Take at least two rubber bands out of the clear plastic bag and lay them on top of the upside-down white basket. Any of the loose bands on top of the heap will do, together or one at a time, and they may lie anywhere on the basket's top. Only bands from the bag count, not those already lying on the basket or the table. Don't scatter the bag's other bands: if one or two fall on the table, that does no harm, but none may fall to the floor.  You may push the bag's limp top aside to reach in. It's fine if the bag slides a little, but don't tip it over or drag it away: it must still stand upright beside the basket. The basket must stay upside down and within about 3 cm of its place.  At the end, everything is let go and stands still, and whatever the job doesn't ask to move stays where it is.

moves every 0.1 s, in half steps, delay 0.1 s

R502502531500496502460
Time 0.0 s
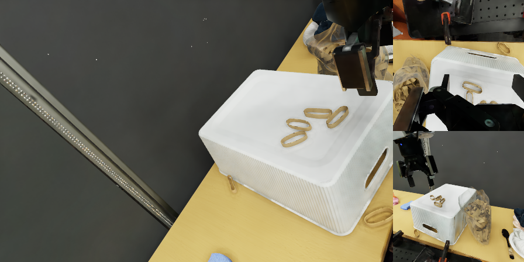C536 R533574338515598509440516422089e616460273

R501504559499492504460
R502506567499492504460
R503506587500490502460
R502508599500488502468
R500508609501486504478
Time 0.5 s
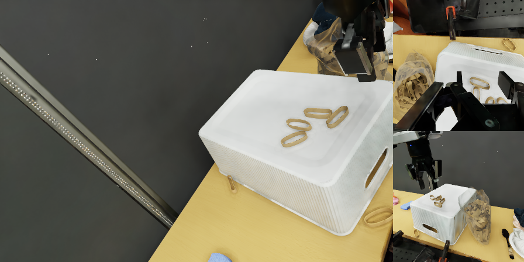C536 R534574347512599509442514420046e614460276

R499508587502488502488
R499508587502488502500
R499506591502486502500
R499506603502484502500
R500504585502486502500
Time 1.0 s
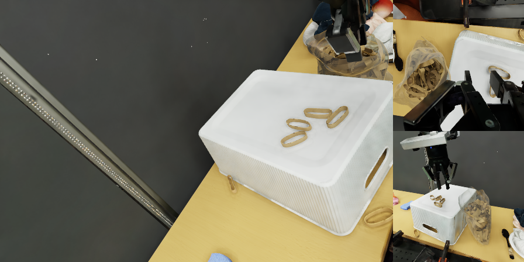C536 R534576362509599509446512417034e609460282

R501506589502486502500
R499508587502486502500
R499506587500488502500
R498506583500488502500
R497506560500492502500
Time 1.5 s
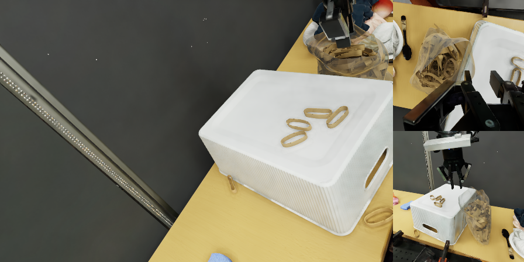C536 R536577375507599510451512413034e604460289

R494504552499492504500
R494504542499492504500
R494502540499494504500
R494502538499494504500
R495502536499494504500
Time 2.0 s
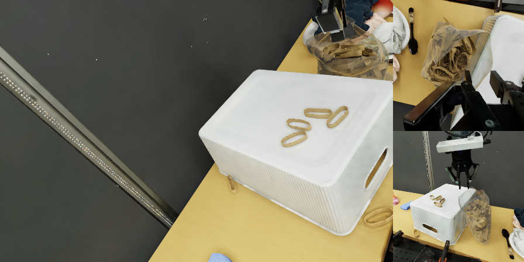C536 R536577382507599510454512412034e601461293

R495502534499494504500
R495502532499496504500
R495502532499496506500
R496500526499496504500
R497500520
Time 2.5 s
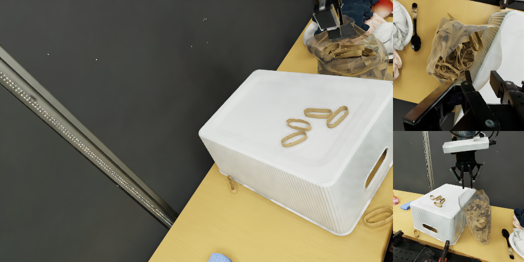C536 R536578386506599510455512411034e600462295

R496500516
R496500512
R497500510
R499500510
R499500508
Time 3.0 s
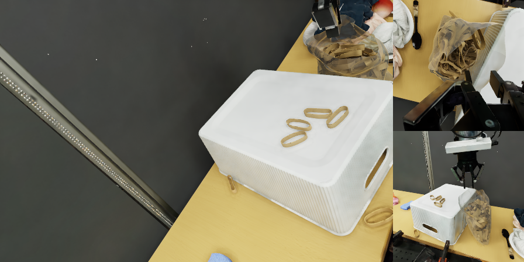C536 R535578387505599510456511411034e599462296

R499500504
hold
hold
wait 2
R509526505
R520554515
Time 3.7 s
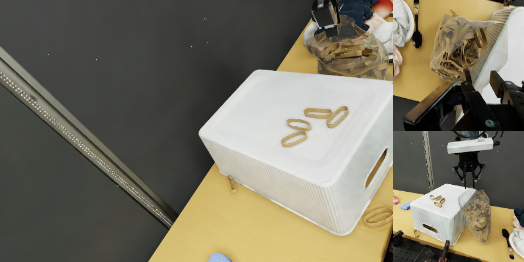C536 R535578388504599510456511411034e598462297

R520554513
R528566514
R527564512498498500500
R525560510
R519544505
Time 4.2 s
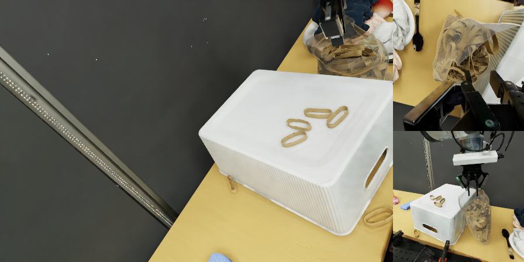C536 R539589392504599510457511410034e595464301

R516538502
R512532500
R510530497
R510528497
R509522495
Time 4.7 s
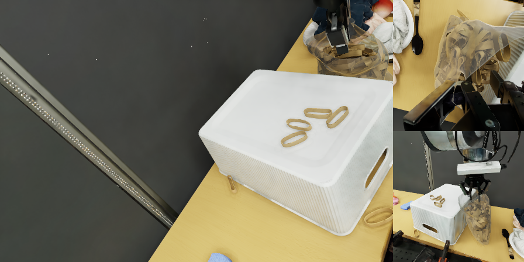C536 R540595394504599510457511410034e593466305

R509520493
R507518493
R507520493
R507522493
R507518491
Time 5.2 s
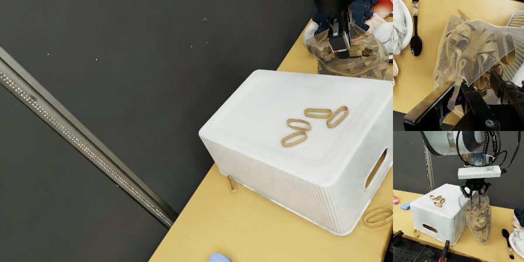C536 R541598395504599510457511410034e592467307

R507512491
R507506491
R505502491
R505502491
R505500491
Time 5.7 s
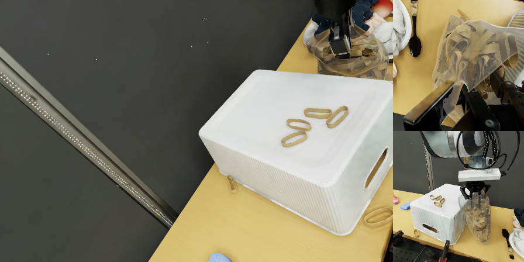C536 R541600395504599510457511410034e591467308

R505500491
R505498493
R505498493
R505496493
R503496494
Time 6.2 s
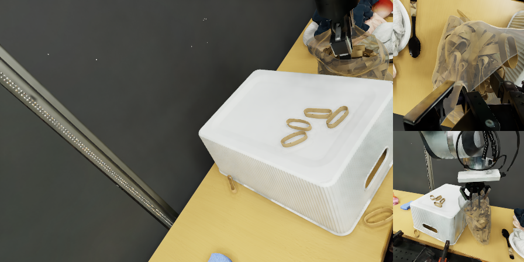C536 R541600394504599510457511410034e591467307

R503496496
hold
hold
hold
hold
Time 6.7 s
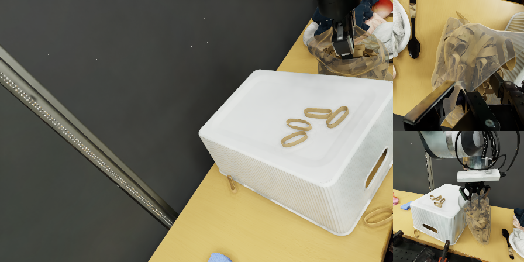C536 R542600393504599510457510410034e592467307

hold
R498500502500500500466
R498500502500500500466
R498500502500500500469
R498500502500500500480
R498498502500500500489
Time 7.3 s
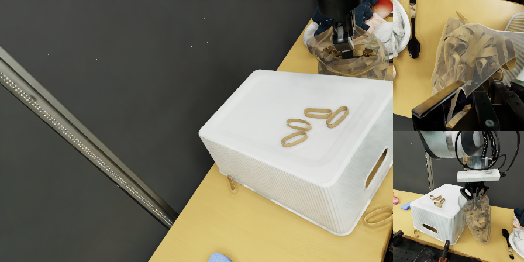C536 R542600393504599510457510410011e592467306

R498498502500500500489
R496472499500500500489
R492446497
R484412486
R476388474
R467378463
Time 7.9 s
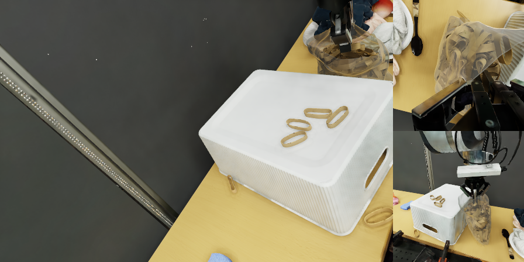C536 R540591393503599510457510410011e595465303

R464378456
R475416464
R487454476
R496486489498506498490
R501504496499508496490
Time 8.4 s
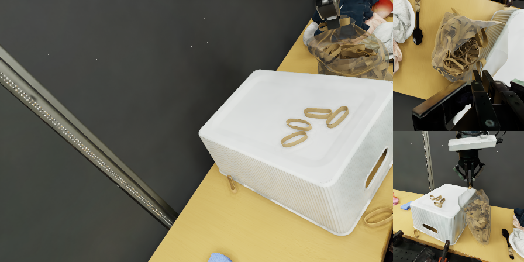C536 R536575388502599510460510409011e601462295

R501508496499508496490
R501508496499508496490
R498506498501506496490
R498504502
R497502504
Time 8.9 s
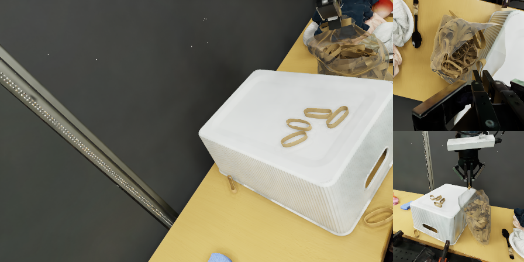C536 R536576387503600509457510410011e601462294

R499500504
R499498506
R499498506
R499498506
R499498504
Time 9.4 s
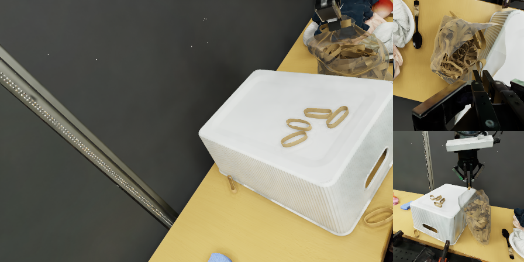C536 R536576387504599510457511411011e600462295

hold
hold
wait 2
R471502492
R444504484
R442504483
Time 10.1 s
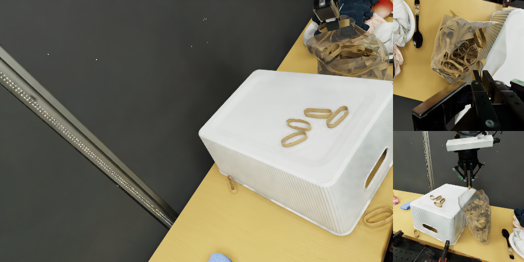C536 R534576387504599510457511411011e599462295

R430512480
R424516481
R424518483
R420530482
R420542482
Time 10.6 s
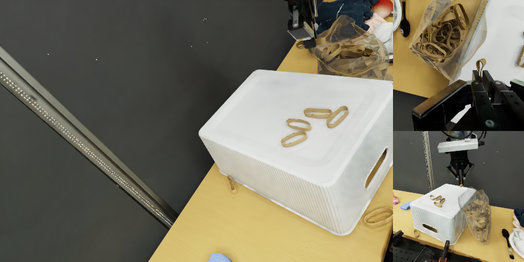C536 R520578382504599510457511410011e593464298

R427548485
R429558490
R432560494
R436560497
R451546501
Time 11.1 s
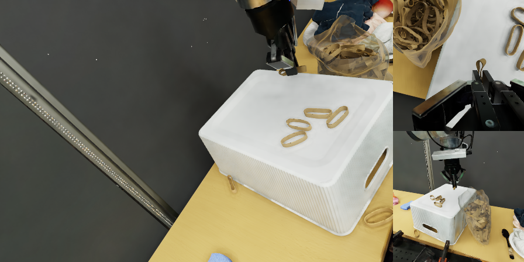C536 R508588378506599509457511410011e585467303

R461542504
R469536506
R473534506503500507490
R477528505503500507490
R483526504
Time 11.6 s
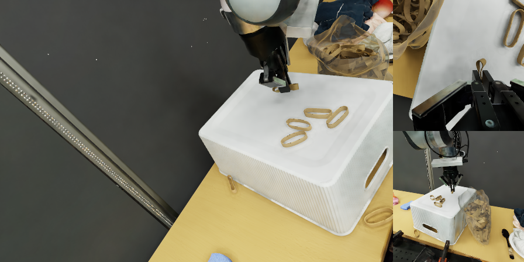C536 R503595377506599509457510410011e580471306

R487524504
R489522504
R489522504
R491522505
R491520505
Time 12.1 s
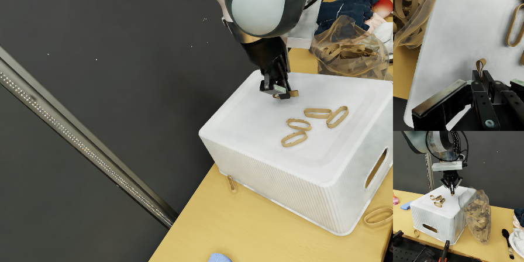C536 R502599377506599509457510410011e578472308

R491514505
R493508505
R493504505
R493502505
R493502505
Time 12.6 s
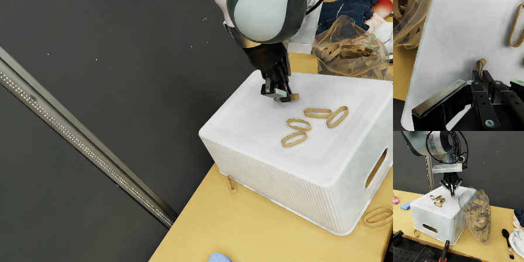C536 R502601377506599508457510410011e578473308

R493502505
R496502501
hold
hold
R505502497
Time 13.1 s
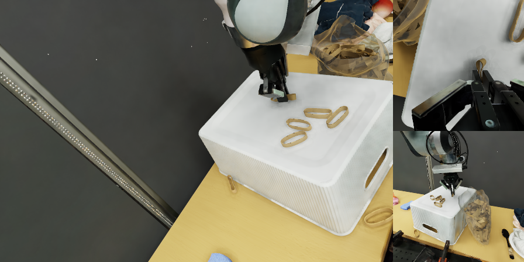C536 R501601378503599510457510411011e577473308

R505500497
R505500497
R504498499
R502496498
R502496500
R502496500
R502494500500500500527
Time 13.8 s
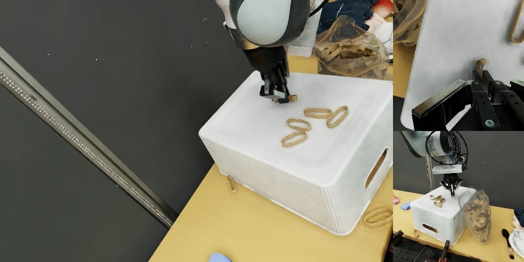C536 R501601378503599510457510410011e577473308

R502494500500500500527
R502494500500500500526
R502496500500500498517
R502498498500500498507
R502498498
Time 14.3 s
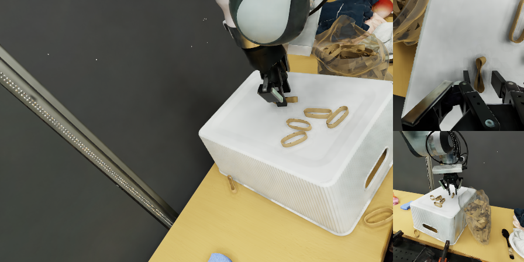C536 R501601378503599510457511410038e578473308

R503500496
R503500496
R503500496
R502500498
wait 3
R508462501498496500500
R514426502496494499500
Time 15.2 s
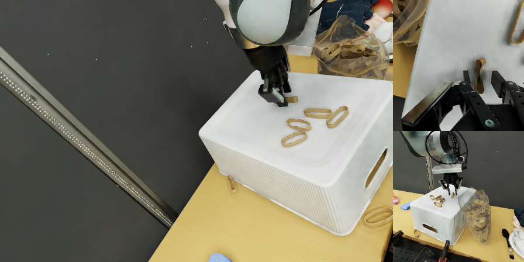C536 R502600378504599510457511411038e579472307

R534394505496488499500
R549376507494482499500
R569402510492476499500
R584436508490474499500
R590470503488472500500
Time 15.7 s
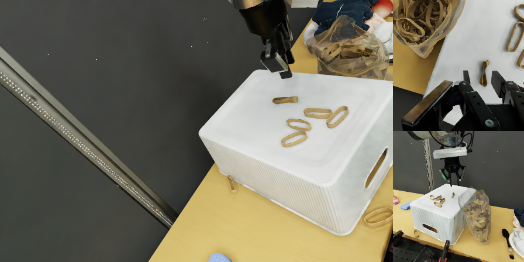C536 R511582380507599510464512407038e587467302

R593492500488470500500
R589500499488470500500
R581500498490472501500
R567496498490476503500
R541496496491482505500
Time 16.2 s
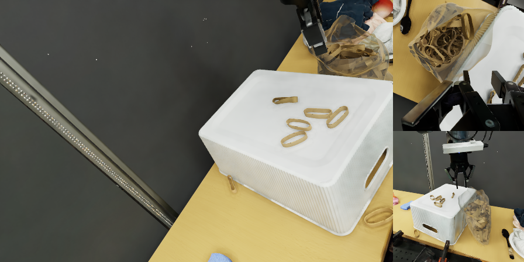C536 R529580382510599506478508403038e595463298

R531496496493484505500
R525496498493484505500
R525498498493486505500
R522498499493486505500
R518496501495488505500
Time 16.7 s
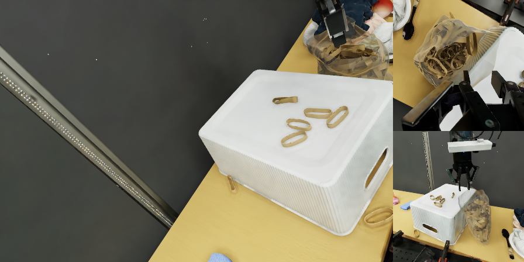C536 R536580382511599505484507401038e598462296

R514496500495490505500
R514496500495490505500
R514496500495490505500
R512498502495490505500
R506498501495492505500
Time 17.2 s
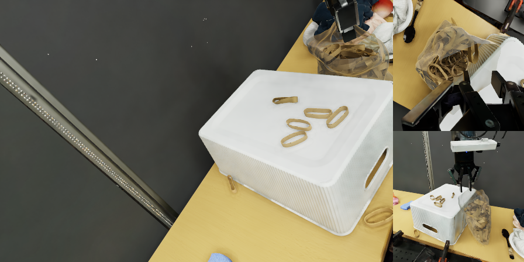C536 R540580382511599504488506401038e600462295

R500498502495492505500
R496498501495494505500
R494498501497494506500
R493498503497494506500
R493498503497494506500
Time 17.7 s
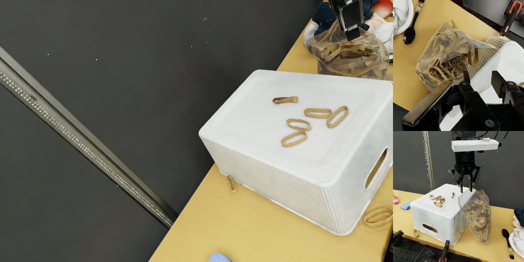C536 R540580381511599504489505401038e600462295

R493498503497496506500
R493498503
R493498503
R492500503
R493500503
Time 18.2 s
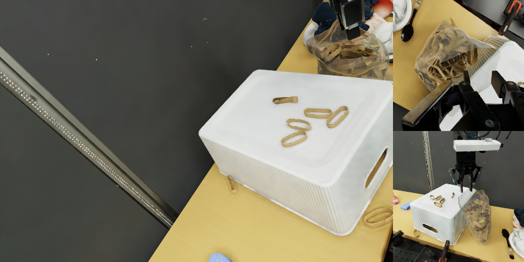C536 R540579381509600502491503400038e600462295

R493500503
R495500505
R497500506
R497500506
R497502504
hold
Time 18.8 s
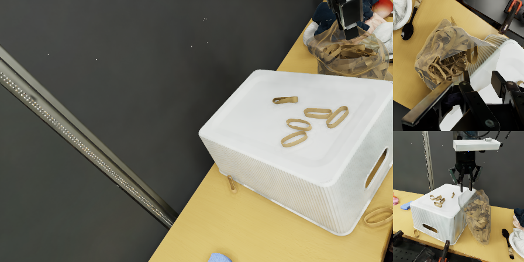C536 R540579382509600503491503400038e600462295

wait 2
R514530500
R528556500500498500500
R531558498
R535568497
R535566497500494500500
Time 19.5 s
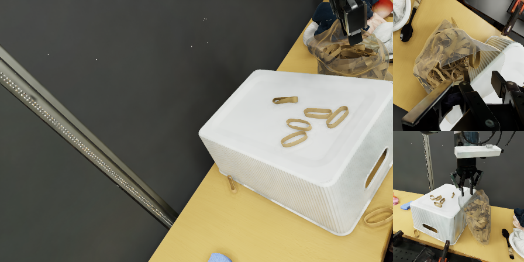C536 R542586382508600503490503401038e599462296

R533562497
R527544498
R521538497
R516532498
R514532498
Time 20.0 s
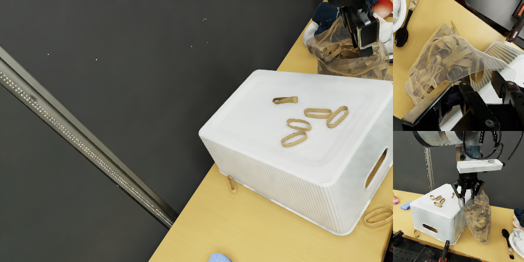C536 R545594382508600503492503400038e598463299

R514532498
R514530498
R512528498
R512526498
R512526498
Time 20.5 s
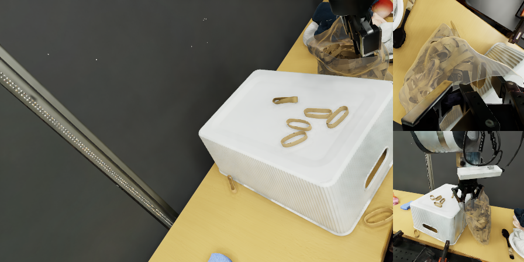C536 R546598382507600503492503400038e596464301

R512522498
R512516498
R511512496
R511508496
R511508496
